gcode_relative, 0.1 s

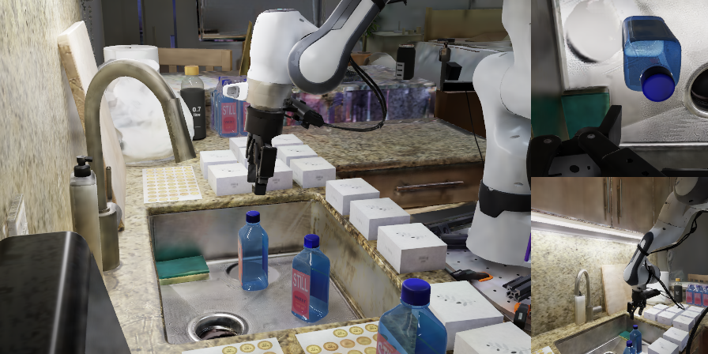R 449 -227 72, 13 -2 -99, 19 98 0, 65. Camera 875 772 459, -39 -87 -32, -91 41 0

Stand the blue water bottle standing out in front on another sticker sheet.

G91 G1 X0.4 Y-0.1 Z0.2 A0.0 B0.0 C0.0 S65.1
